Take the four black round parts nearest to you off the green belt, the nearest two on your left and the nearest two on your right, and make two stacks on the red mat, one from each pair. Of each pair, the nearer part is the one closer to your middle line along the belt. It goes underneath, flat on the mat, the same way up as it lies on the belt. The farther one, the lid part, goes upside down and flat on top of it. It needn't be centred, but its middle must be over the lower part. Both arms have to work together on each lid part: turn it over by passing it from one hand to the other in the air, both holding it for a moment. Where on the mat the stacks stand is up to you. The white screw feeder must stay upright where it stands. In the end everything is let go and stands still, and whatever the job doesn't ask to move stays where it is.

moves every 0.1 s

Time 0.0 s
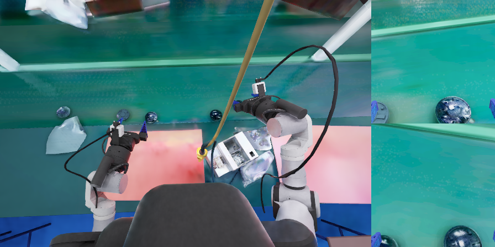C568 R567671352473557578595502531104e591651239 L439671322513526596599503486103e428666191

R496501500500499500500e500499502
R484502501499495500500e500497506
R469505502497491499500e501492513
R457507502496487498500e501488519
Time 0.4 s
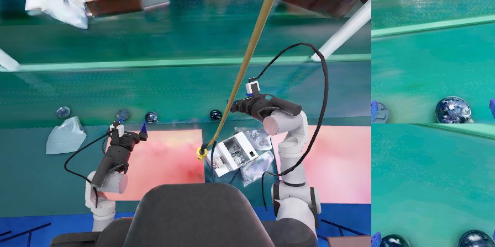C568 R558672352467559573592502540104e591649242 L439671322513526596599503486103e428666191

R449512499494484497500e501485523
R449516495493482496500e501482525
R452519491492482494500e501478526
R461522488491483492500e500476527
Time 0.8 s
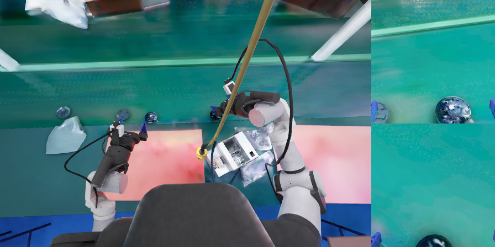C568 R538679349454569556579502561104e591641252 L439671322513526596599503486103e428666191

R472524486491484491500e500473526
R485525485490487490500e501471524
R499525486490490489500e500471521
R510522489491493488500e500471519
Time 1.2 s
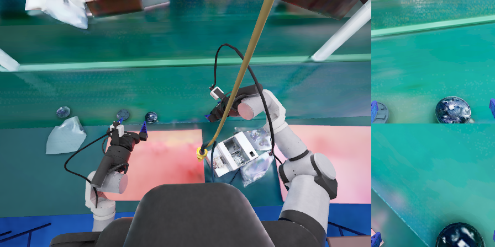C568 R532688343455580539568503573104e592631261 L439671322513526596599503486103e428666191

R520519493492495488500e500472516
R525514496493497489500e501474513
R528510498495500491500e501477509
R526506499496500493500e502481506
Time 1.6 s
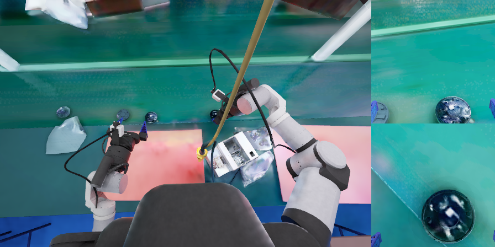C568 R542694341467590527565501576104e592620266 L439671322513526596599503486103e428666191

R522504500497500494500e501486504
R514501501499501496500e500491503
R506500500e501496501
hold
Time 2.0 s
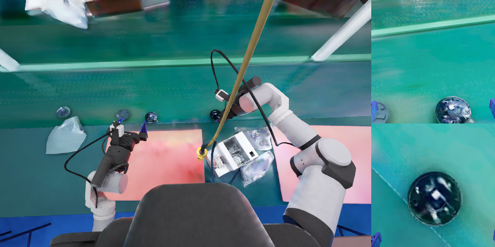C568 R547695341471592526565499576104e592617267 L439671322513526596599503486103e428666191

hold
hold
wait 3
R497509503500500500489 L501505502497502501490
R494517505500500500489 L502510504495504502490
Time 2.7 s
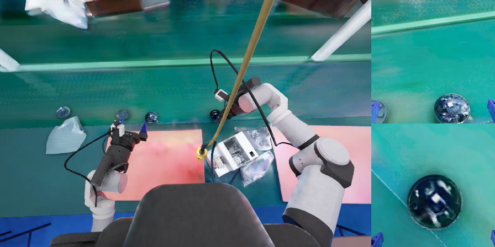C568 R546697341471592526565499576097e591618268 L439673322515528595599503484097e425666193

R491528507499500500494 L503519509490508503494
R490534508 L505527511486511504500e456491533
R492530506 L504529514485511505500e456487540
R496523505 L506531513484512506500
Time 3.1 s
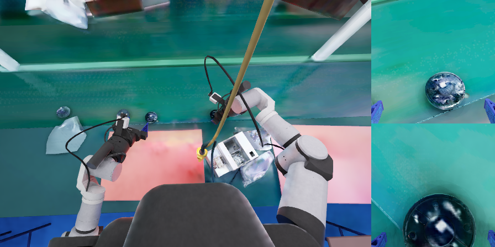C568 R541708345470592526565500576094e584623270 L442684326526548584595504468094e411662206

R499515503 L506531514483513506500
R500508501 L505531514483513506500
R501504500500500499460 L503527513486511505500
R501503500500500500460 L503524511488509504500
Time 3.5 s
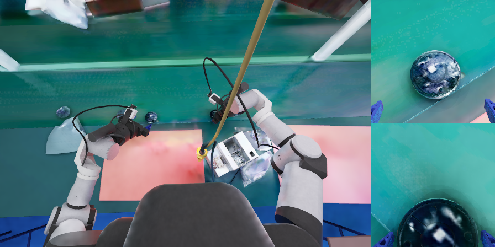C568 R541711345471592526565499576081e581625271 L444695331535565567588502453094e403657223

R500502499500500500460 L502515506492505502500
R500502499500500500460 L501507503496502501500
R500501499500500500460 L500503501
R500502499500500500460
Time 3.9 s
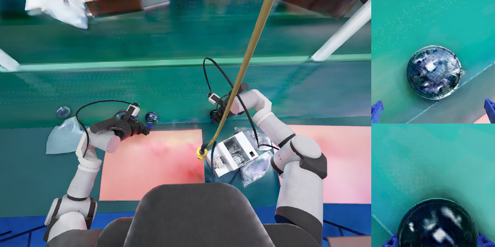C568 R541711345471592526565499576068e582625271 L444699332537571561586500449094e403655229

hold
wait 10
R501492499 L503506505
R501482499 L506513510
R493471496500496500490 L511521517
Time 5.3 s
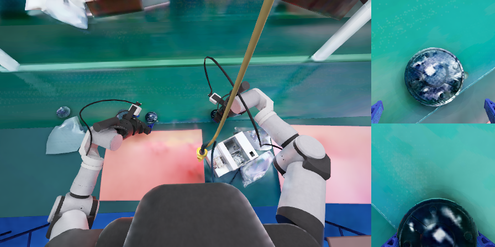C568 R541707344471593525565500576068e583623271 L446703335537571560586500448094e405655231

R483464494501493500490 L513526521
R465475482501485501490 L512522517
R451488470501477501490 L508516513
R443497462500473500490 L504509509
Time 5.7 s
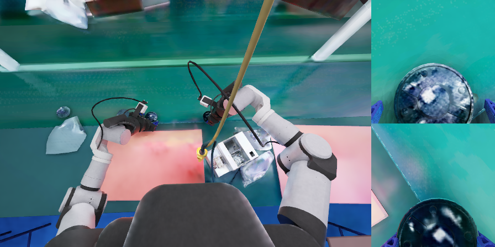C568 R530699337466592520549499587068e585620271 L450710341537571560586500448094e411656237

R442498462500473500490 L503505505
R442497463500473500490 L501501502501500500460
R443498463500473500490 L501500501501500500460
R446500465500475500490 L500500500500500500460
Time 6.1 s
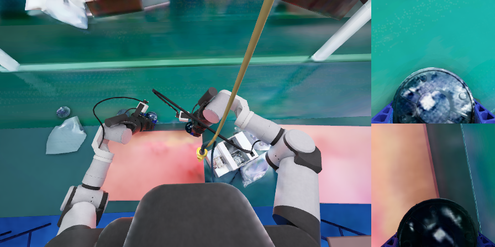C568 R503699320462592503507499600068e575622275 L450711342537571561586500448069e412656238

R450502467500476500490 L500501500500500500460
R468512479500485500490 L501501500500500500460
R484522490500493500490 L500501500500500500460
R497525497
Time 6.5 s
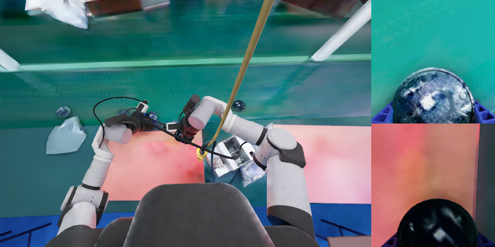C568 R491705312461592496488499599068e567626276 L450711342537571561585500448069e412656238

R499521499
R501512501
R500505500
R499501501500500500526
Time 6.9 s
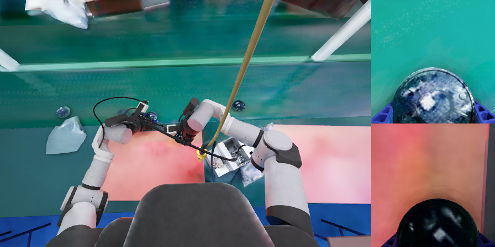C568 R491710312462592496488500599068e565628276 L450711343537571561585500448069e412656238

R500501501500500500526
R500501500500500500522
R500500500500500500505
hold
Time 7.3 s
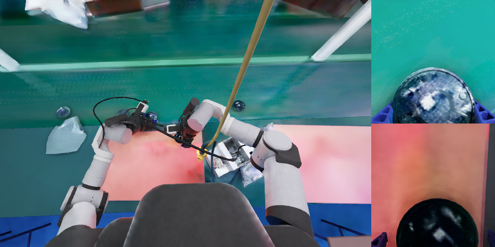C568 R491710312462592495488500599093e565628275 L450711343537571561585500448069e412656238

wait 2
R501492501 L500490499
R502485501 L500481499
R509473505501502501500 L505468495501502500490
R515465508501505501500 L509462489501505500490
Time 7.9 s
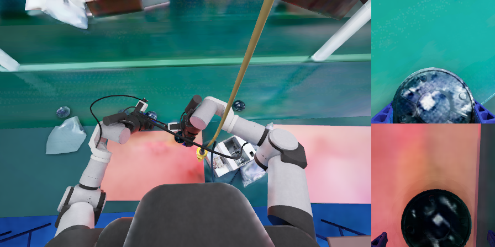C568 R493705312461592496489500599093e568626276 L451706341537572559585500447069e410655237

R531472519501512501500 L522474471502511499490
R542481527502517502500 L531489455502515500490
R554490532502522502500 L537499445500518500490
R554492532501523503500 L538497446500518500490
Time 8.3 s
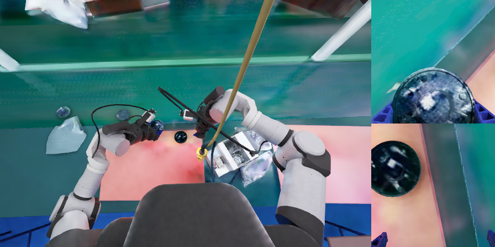C568 R513696324460591509516498599093e582620272 L464700322550571550571500429069e405656229

R556493533501523503500 L527508460500513500490
R557493534501524502500 L519517472501509499490
R559495531501525502500 L509522487501504499490
R560498529502525503500 L504523496
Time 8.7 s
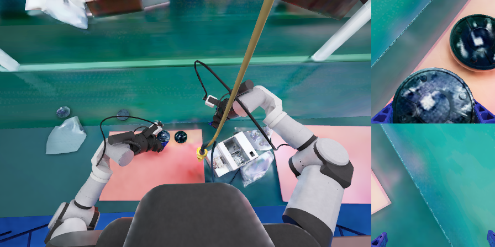C568 R536693337462589524549497587093e593617266 L471707312555571544562500422069e405658223

R563502525501525503500 L500515500
R564504522501526503500 L500508500
R565504521501526502500 L501501501500500500526
R565504520501526502500 L501499501500500500526
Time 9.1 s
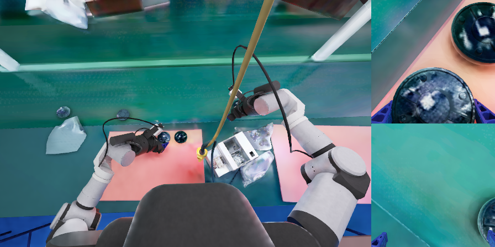C568 R562695346471588538578498563093e599617261 L470711312555571544562500422080e406659223

R557503518502523502500 L501498501500500500521
R549504515501520502500 L501498501
R530502509500512501500 L501498501
R514500505500505501500 L501497501
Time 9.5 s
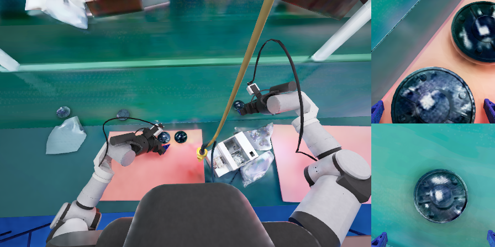C568 R579696351479587545590499544093e601617259 L470711312555571544562500422092e406659223

R503500502 L501498501
L500498501
hold
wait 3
R498507505 L498492499
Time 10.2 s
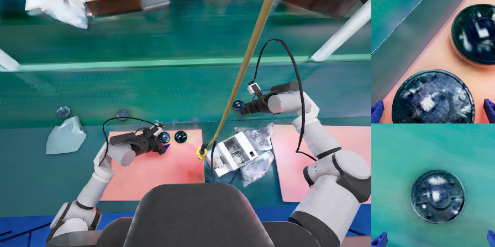C568 R579697352478586545590500543093e600617260 L470710312555571544562500422092e406658223

R496515510 L496485497
R493523516 L494477496
R493528520 L493473494
R495525517 L495480496
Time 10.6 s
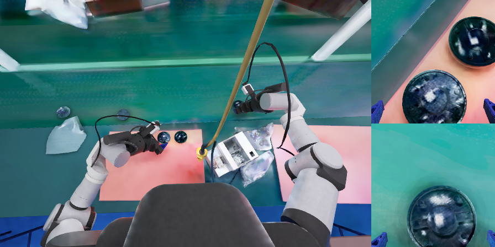C568 R576707358478586545590500544093e591623266 L468701311555571544562500422092e403656223

R498519513 L498491497
R500511508 L499498498
R499505505
R501500503501501499460 L499501499
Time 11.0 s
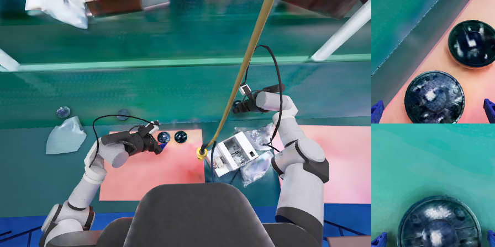C568 R576711360479587545590500543086e583626270 L468699310555571544562500422092e402656223

R499498502501501500460 L499501499
R500499500500499500460
R501500500500500500460
R501500500500500499460
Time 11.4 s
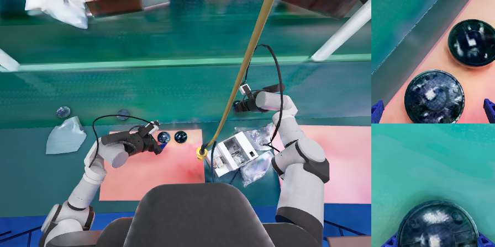C568 R575711361479586546590500543068e584625269 L468699310555571544562500422092e402656223

R500501500500500499460
R501493500 L501496501497498497500
R501485500 L501491503494497494500
R494470499501499502490 L501480510488495489500
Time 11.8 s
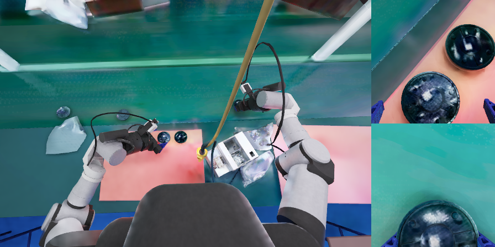C568 R576707361479586546591500542068e587624268 L469697310559570540564489424092e402655225

R487460498502498504490 L501472513483493484500
R471456495505496509490 L500467517482491482500
R455458491508494514490 L501468516480491482500
R446460488509493517490 L502467517480491482500
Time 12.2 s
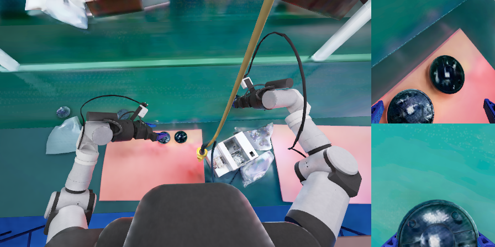C568 R563690358464578551588510547068e598619261 L470684315572563528565452441092e403651236

R444460487510493519490 L501466517480491482500
R444460487510493519490 L502467515480491481500
R444461487510494518490 L502467515480491481500
R444460487510494518490 L502468515480491481500
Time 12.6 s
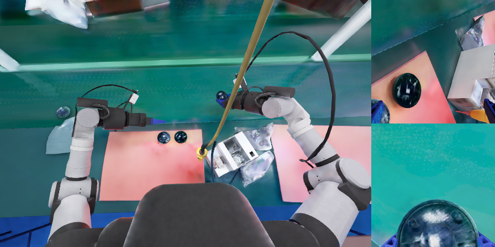C568 R542676354443560556579523556068e603621255 L471672319583551522555424465092e405648244

R444460486509494519490 L502466516480491481500
R444460487509494519490 L502467515480491481500
R444459486510493519490 L503467515480492481500
R445459486510493519490 L503468514480492481500
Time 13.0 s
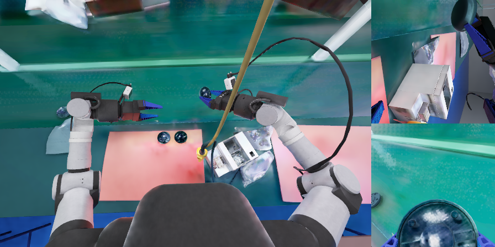C568 R519659349425534557566534567068e602628251 L472658325592532520534406498092e408645251

R445459487510494519490 L503467515480491481500
R445459487509494519490 L502467514480491482500
R445458487509494520490 L502466515480491481500
R452462489509495518490 L502467515481492481500
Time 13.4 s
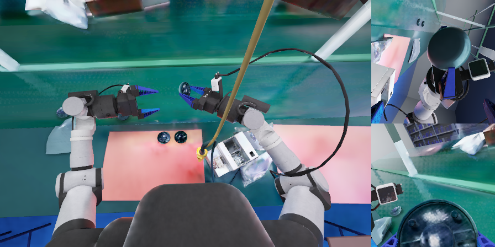C568 R494641343414500551547540579068e591642252 L473642331596511527501406534092e411645253

R458466490507496516490 L503469514482492482500
R475479495504498510490 L502477510487494487500
R488490498502499505490 L501485506492496492500
R497496501 L501493503496498496500
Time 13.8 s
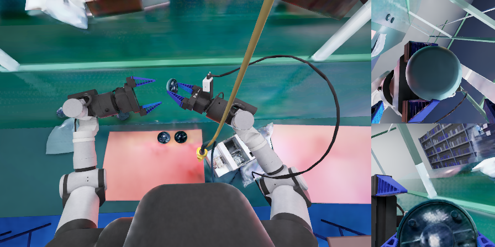C568 R484634341413487548539540583068e582649252 L473634335594501533483415549092e413647252

L501497501
hold
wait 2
L509500503
L517500505
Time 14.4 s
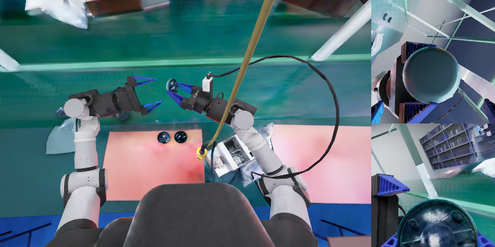C568 R484633341413486548539540583068e581649252 L475634335594500533482415550092e414647252

L527501508
L533500510
L529500508
L521500506
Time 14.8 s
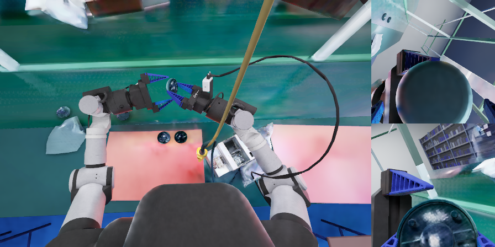C568 R484633341413486548539540583068e581649252 L486634339594500533482415549092e420648255

L511500504
L506500502
L502501502500500500460
L502501501500500500460
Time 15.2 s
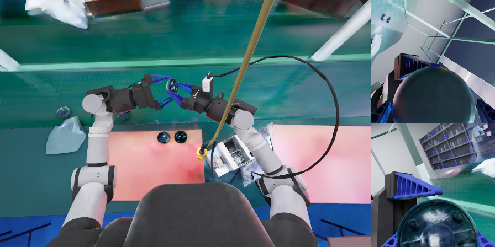C568 R484633341413486548539540583068e581649252 L488634340594500533482415550074e421647256

L502500500500500500460
L502500500500500501460
L501500500500500501460
L501500500500500500460
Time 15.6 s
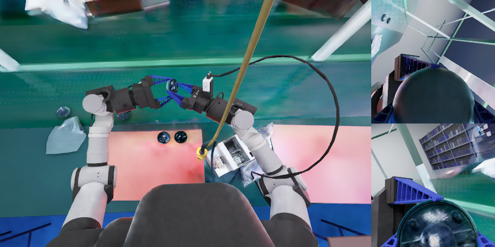C568 R484633341413486548539540583068e581649252 L488634340594500533482415550068e421647256

hold
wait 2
R500500499500500499526
R500500499500500499526
R506501496500500500522 L499500499
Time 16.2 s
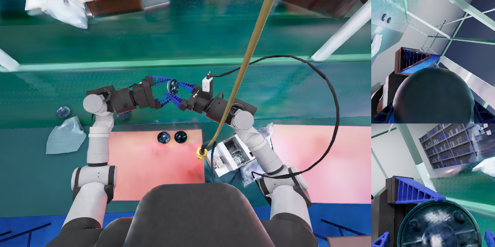C568 R484633340413487548539540583090e582649251 L489634339594500533482415550068e421647256

R513502494500500500505 L497500499
R524504488 L491503496502501502490
R531504484 L485506492504502504490
R527504487 L487515488509504510490
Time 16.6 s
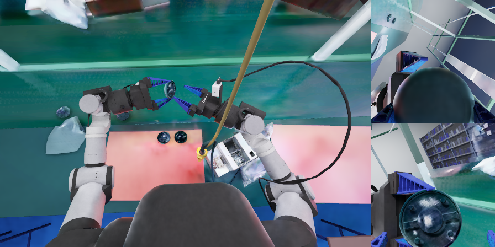C568 R493635336413487548539541583092e587650245 L486636337595503531488412545068e419647255

R519503491 L493524485515507515490
R510501495 L498529484518509519490
R505501498 L500530484518509520490
Re496504497 L501529483519509520490
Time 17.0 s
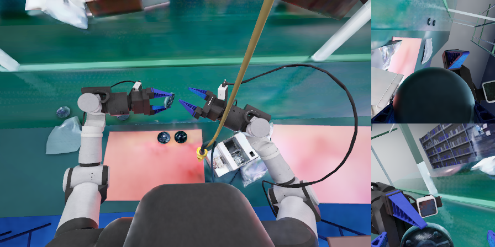C568 R497635334413487548539540583092e589650242 L485648331595522522518404520068e416645255

Re495505498 L502530482519510520490
L501532482519510520490
L501531482519510520490
L501531482519509520490
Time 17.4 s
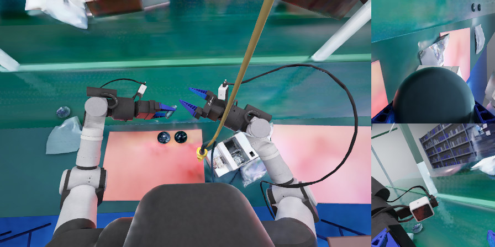C568 R497635334413487548539540583092e588651242 L485661324588543519546412488068e413646253

L501530482519509520490
L501530482519510520490
L501530482519510520490
L501530482519510520490
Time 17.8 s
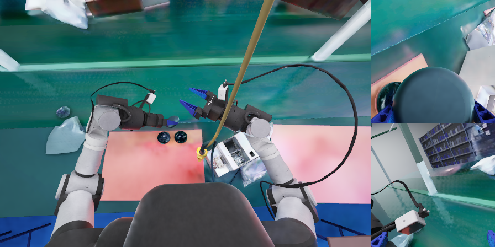C568 R497635334413487548539540583092e588651242 L485674317575562523565437458068e410649248

L501530481519510520490
L502530482519510520490
L502530481519510520490
Re495504499 L503529481519510519490
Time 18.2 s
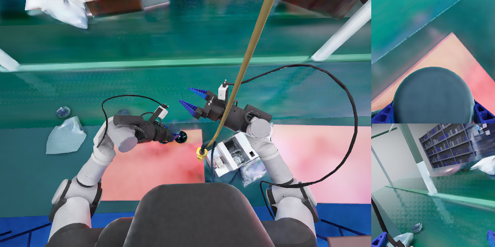C568 R497635334413487548539540583092e588652242 L485687311558574534572474436068e407651241

Re495504499 L503529481518510518490
L502522484513508514490
L502516487509506510490
L500508494505503505490
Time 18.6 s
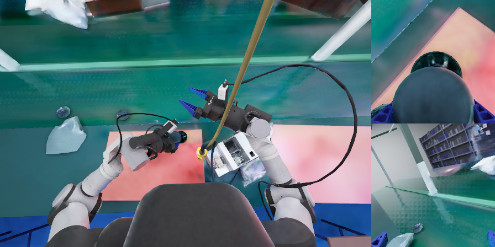C568 R497635334413487548539541583092e587652241 L485695307548577543567499426068e407654237

L501503496
hold
hold
hold
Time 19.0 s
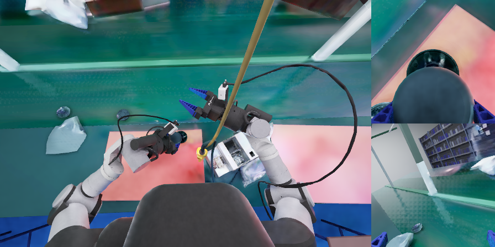C568 R497635334413487548539540583092e587652241 L485695306548577543567500426068e407654236

hold
L504505505
L510511510
L517517514
L519521517
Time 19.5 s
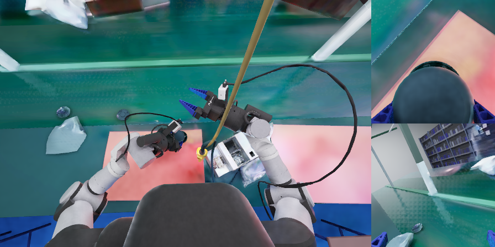C568 R497635334413487548539540583092e587653241 L490700311548577543567500426068e411656238

L512520512
L505518505
L501512501
L501507499
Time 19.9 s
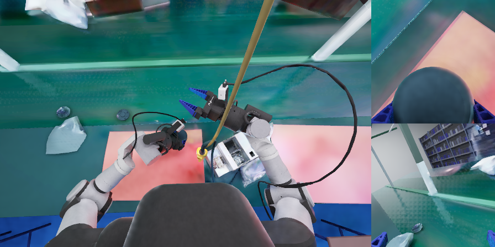C568 R497635334413487548539540583092e587653241 L492705313547577543567500426068e415657239

L500503500500500500526
L500502499500500500526
L500502499499500500522
L500502499499500500505
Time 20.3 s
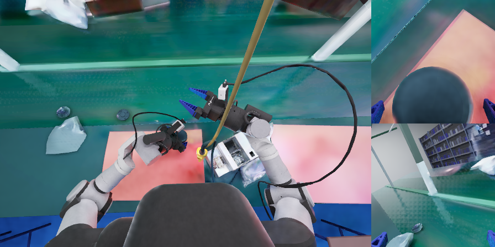C568 R497635334413487548539540583092e587653241 L492706313547577543567500426092e415657239

hold
hold
hold
L499493498
L497485497
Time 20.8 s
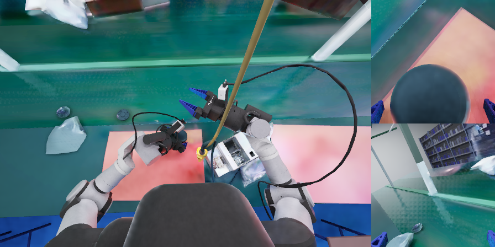C568 R497635334413487548539540583092e587653241 L492705312547577542567500426092e414657239

L487474500501498500500
L477469501501496500500
L460479508501491500500
L446492514501487499500
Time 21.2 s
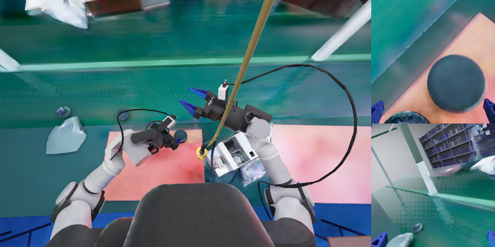C568 R497635334413487548539540583092e587653241 L480695314543577547573501432092e408654237

L437501517500485500500
L435502518500485500500
L434503519500484499500
L433504519500484499500
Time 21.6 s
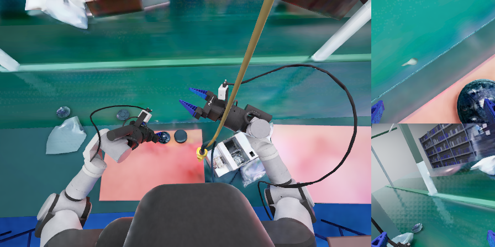C568 R497635334413487548539540583092e587653241 L454696322533576556586500449092e399651230

L433504518500484500500
L432504519500484500500
L433503519500484500500
L432503519501484500500
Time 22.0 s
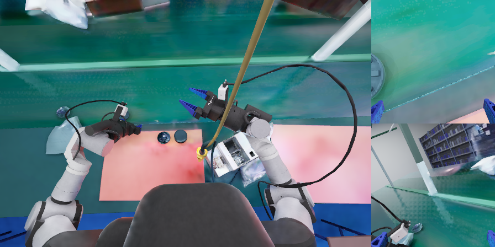C568 R497635334413487548539540583092e587653241 L427697330520576562595500470092e394648227

L440503516501486500500
L445504514500487500500
L466502509500492500500
L482499505500496500500
